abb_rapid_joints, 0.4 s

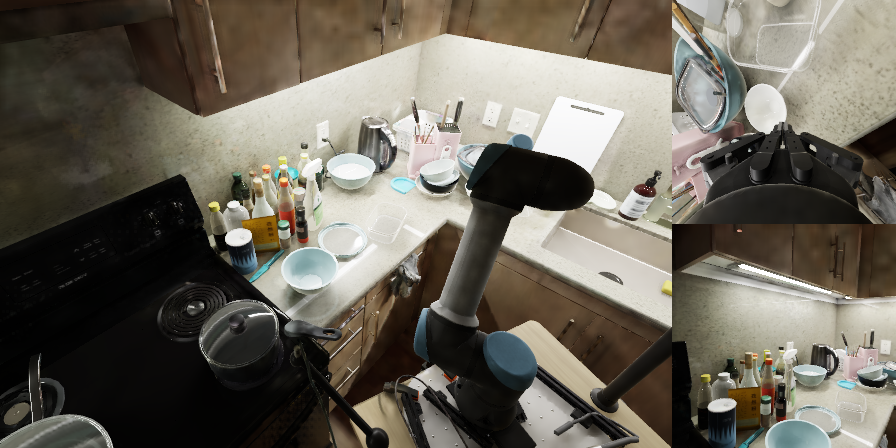R joints -235 -56 86 -144 -79 67, 588 -528 127, 39 -22 -90, -78 45 -45, 1. Camera -192 521 920, 69 -33 -65, -43 -90 0
MoveAbsJ [-235.2,-56.1,85.6,-143.6,-79.0,67.1], vmax, fine, tool0;
g_MoveTo 1.4;

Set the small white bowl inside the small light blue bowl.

MoveAbsJ [-235.4,-55.6,85.2,-143.6,-79.1,66.9], vmax, fine, tool0;
g_MoveTo 0.3;
